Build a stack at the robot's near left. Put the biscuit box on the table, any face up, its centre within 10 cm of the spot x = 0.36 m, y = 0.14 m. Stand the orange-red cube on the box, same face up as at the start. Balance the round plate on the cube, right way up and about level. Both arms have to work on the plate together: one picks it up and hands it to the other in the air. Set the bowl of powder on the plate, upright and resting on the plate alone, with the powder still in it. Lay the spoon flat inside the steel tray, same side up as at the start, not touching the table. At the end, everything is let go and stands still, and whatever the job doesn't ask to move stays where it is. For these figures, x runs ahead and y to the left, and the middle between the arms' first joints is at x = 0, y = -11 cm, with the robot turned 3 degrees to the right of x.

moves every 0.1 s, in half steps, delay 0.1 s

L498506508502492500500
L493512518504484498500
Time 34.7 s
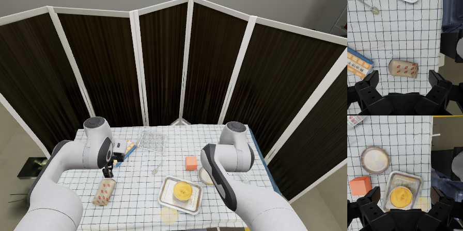C546 R561711356499600496500496400085e561623241 L434707359500600501500501400085e437623240

L486526537508466496500
L479540555512452497500
L476554569514438493500
L476566577516428493500
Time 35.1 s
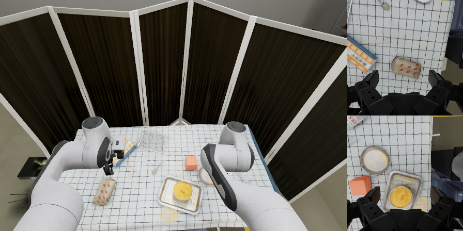C546 R561711356499600496500496400085e561623241 L431709365500600507519507402085e438621244

L475570581517424491500
L475572583517422491500
L473572583517422491500
L473570585517420491500
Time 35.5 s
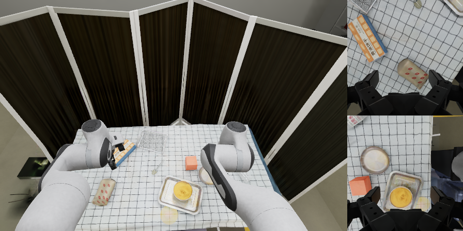C546 R561711356499600496500496400085e561623241 L426717377499599516554514417085e440618255

L473570585519420491500
L473568585519420491500
L473568587519422491500
L471566589519422491500
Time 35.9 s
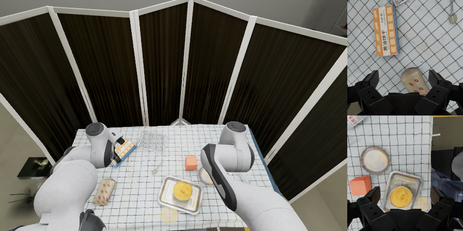C546 R561711356499600496500496400085e561623241 L422725387495597524579518442085e441616267

L469564592519422491500
L469564594519422491500
R493514516 L469566596519422491500
R486526529 L471564594519426491500
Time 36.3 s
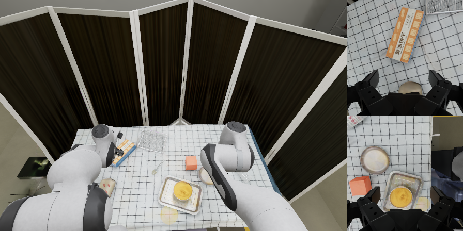C546 R561711356499600496500496400085e561623241 L417734399486594530597520484085e438616283

R486526529 L482552575515446491500
R471556556500496500500 L482550577515446491500
R471550548 L489538559511460491500
R458572574 L484542567515450491500
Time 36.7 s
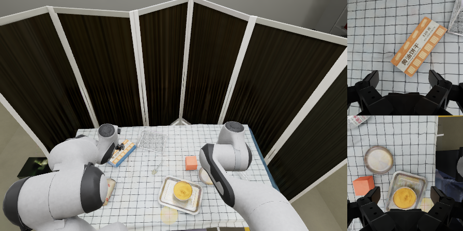C546 R560715361500600498501498400085e561621247 L413741408479593532598518512085e432618296

R446594597496496502500 L478550575517442491500
R435614625498496502500 L471558585518430493500
R428630642 L467568592519424491500
R423640650496496502500 L467572596518422493500
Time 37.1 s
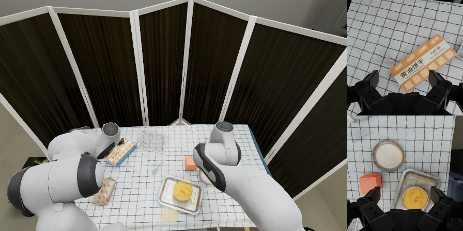C546 R553727374500600501505501400085e560617265 L410746417473591533590511542085e427622307

R423644656494496502500 L466574598518422493500
R423644658496496502500 L467574596518422495500
R432640646 L469580584514434497500
R440634635498496500500 L474586573512448499500
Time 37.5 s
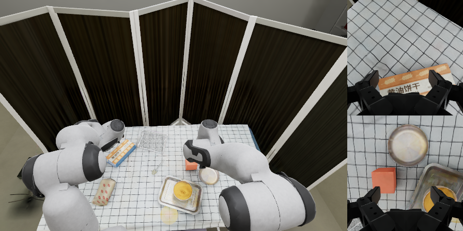C546 R545742391499600501507501400085e559617291 L406754428466589529571504571085e424629319

R461614596 L479580551508466500500
R474592565 L484572533504480502500
R486558537 L489548521502490502500
R493530524 L491526516502494502500
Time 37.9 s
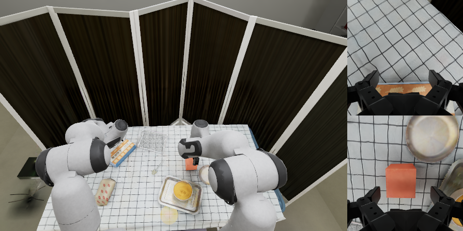C546 R539759404499600500509500400085e556623312 L404765434463589526557500582085e423637329

R495512516 L493510512
R495504514 L493502510
R495506510 L496502506
R496508508 L496504504
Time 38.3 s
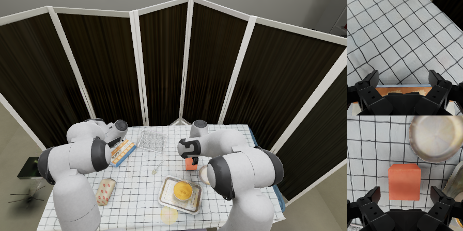C546 R539760405499600500509500400085e556625315 L404766435463589526557500582085e423638330

R496508506 L498506502
R496508506 L498506502
R498506504 L498504502
R500504504
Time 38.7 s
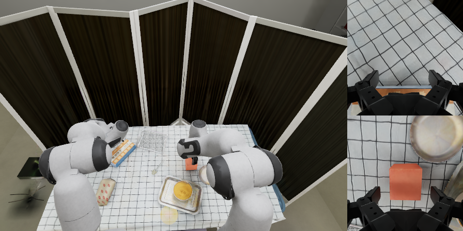C546 R538760406500600500509500400085e556625315 L403766435462589526556500583085e424639331

hold
hold
hold
hold
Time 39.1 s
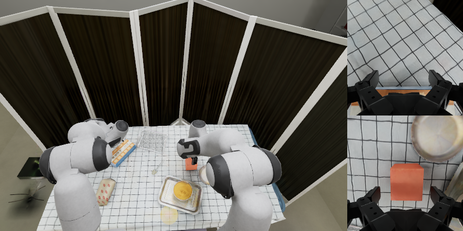C546 R538761406500600500509500400085e556626316 L403767436462588526556500583085e424639331

hold
R500512498500502500500 L502518498
R498524500 L502536498
R498540498500504500500 L506556496
R498552498 L508570496500502500500
R498554498 L518556495
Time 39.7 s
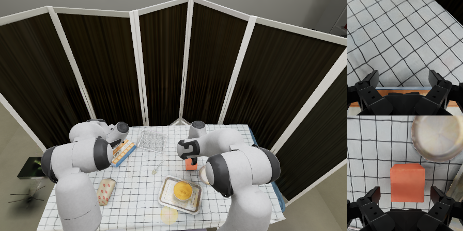C546 R538763407500600500508500400085e556627318 L403771434460588525556501583085e424640333

R498550498 L527538491
R500540498 L541518490500514494500
R500532500 L551506489501524490500
R500520502 L572506474497536486500
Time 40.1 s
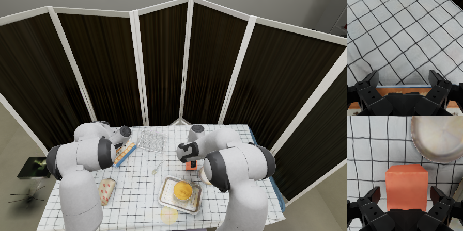C546 R538771406499600500507500400085e555629322 L405776434460588526558502582085e425643335

R500510502 L585508457493544486500
R502504502 L592506437489548485500e510468472
L596502425489548485500
R502500502500500498460 L593498415487546487500
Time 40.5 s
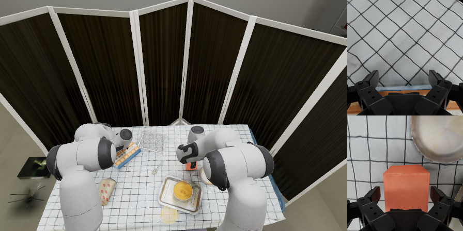C546 R537773406499600500507500400085e555630323 L415778432469590531572501569085e426642335

R502500502500500498460 L587494409487544489500
R502500502500500498460 L582490404489544489500
R502500500500500500460 L578488402489542489500
R502502500498500500460 L570488398489540489500
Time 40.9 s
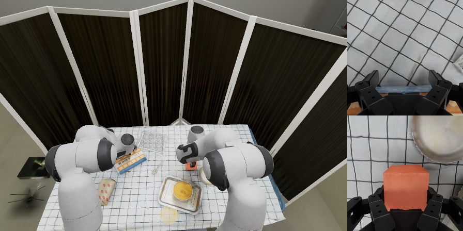C546 R537772406500600500507500400062e555630323 L427780422479593530585502553085e427639332

R502502498498500500460 L564486395487540489500
R502502498498500500460 L558486393486538491500
L552486391488536491500
R502482498 L548486391488534491500
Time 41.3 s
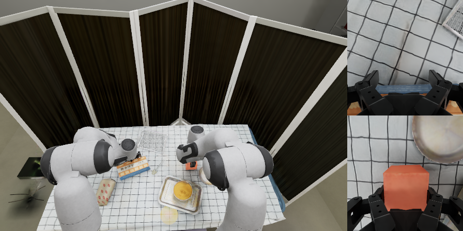C546 R537772406500600500507500400061e555630323 L437780409488595527594502535085e427635327

R500460498 L546486388488534491500
R496414496 L542484386488532491500
R492370492 L539484384486530491500
R448360467 L533484384486528493500
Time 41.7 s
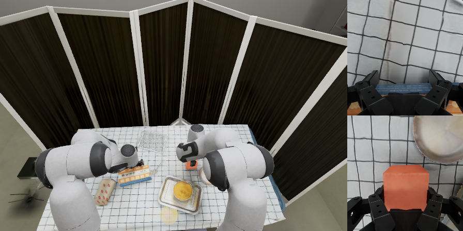C546 R538767408501600500507500400061e555628320 L443781396493597522598502520085e426632323

R401368442 L529484383488528493500
R368410422 L522484397490524493500
R357448408 L517484411492520494500
R391478416 L511482439496512496500
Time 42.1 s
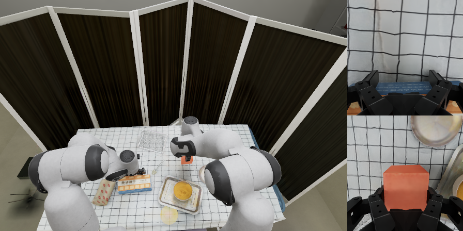C546 R525753405501600501508501400061e553623312 L446781384497598517600502509085e426629319

R428490432 L508482460498508496500
R469492454 L505482476
R494490470 L505484482
R503486476 L503486484
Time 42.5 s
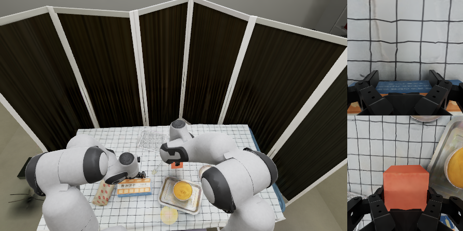C546 R512752397501600500508500400061e550622308 L447781380497599516600502506085e426627317

R503486478 L503486484
R503486478 L503488486
R503486478 L503490488
R503486480 L502494494
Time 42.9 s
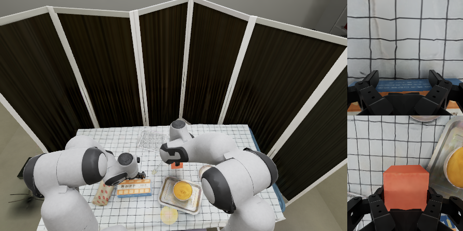C546 R512752397501600500508500400061e550622307 L447779378499599516600500505085e426626315

R503488484
R501492488
R500498494
L500502504
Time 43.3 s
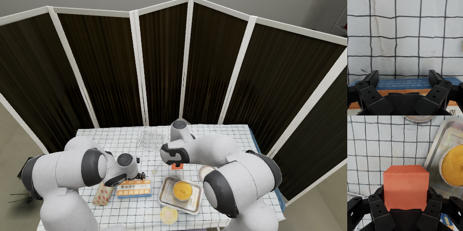C546 R513750394500600500506500400061e551621305 L447779377499599516600500505085e426626314

R500504502 L500502504
R500504504 L500502504
R498504506 L500502502
R498504506 L500504502
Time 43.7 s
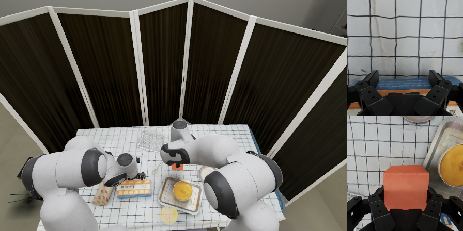C546 R513750394500600500507500400061e551621305 L447779377499599516600500505085e426626314

R498504506 L500502502
R498504506 L500504502
R498504506 L500504502
R498504506 L502502502
R498504506 L502502502
R498502506 L500502502
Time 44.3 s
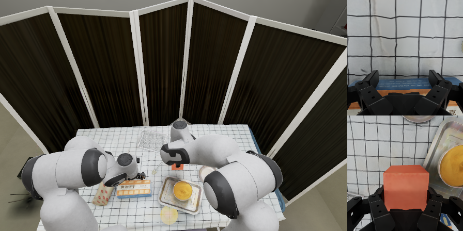C546 R513750394500600499507499400061e551621305 L447779377499599516600500505085e426626314

R498500506 L502502502
R498500504 L502502502
L500502502
L500502504
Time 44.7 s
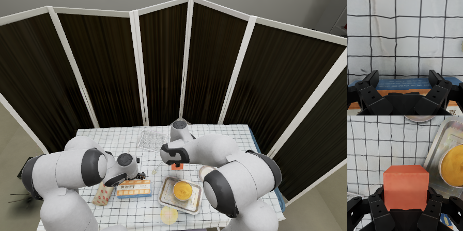C546 R513751394500600499507499400061e551621305 L447779377499599516600500505085e426626314

hold
hold
hold
hold
